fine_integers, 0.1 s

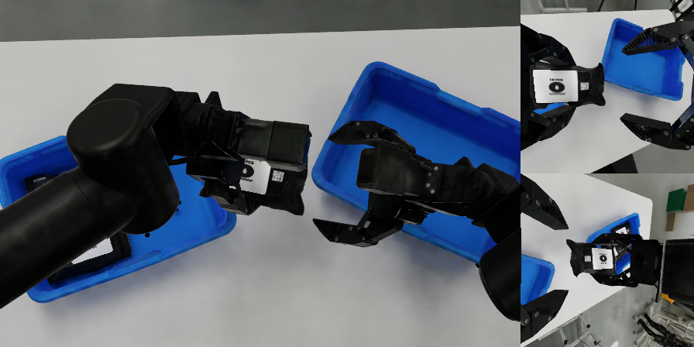R 423 -56 200, 32 66 -68, 95 -22 23, 103. L 443 21 167, 7 -35 -93, -96 23 -16, 72. Camera 138 27 1024, 34 -1 -94, -3 -100 0
42272,-5594,19967,-19694,-17296,-10599,10300,44292,2133,16712,17856,-23344,4851,7216

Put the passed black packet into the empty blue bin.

42506,-3051,17620,-19781,-17319,-10660,10300,44342,2220,16752,17871,-23337,4849,5176
